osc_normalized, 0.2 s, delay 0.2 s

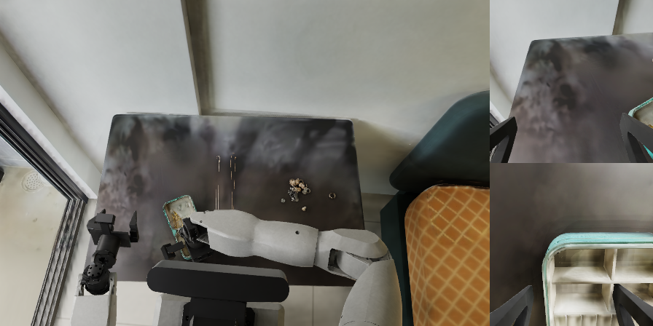R 362 129 28, -5 11 -99, 86 51 2, 65. L 412 346 160, 94 2 -34, 1 -100 -4, 89. Camera 63 -33 1276, 44 2 -90, 7 -100 1

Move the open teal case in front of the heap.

[-0.007, -0.001, -0.013, -0.014, 0.014, -0.004, 0.12, 0.000, 0.000, 0.000, 0.000, 0.000, 0.000, -0.98]
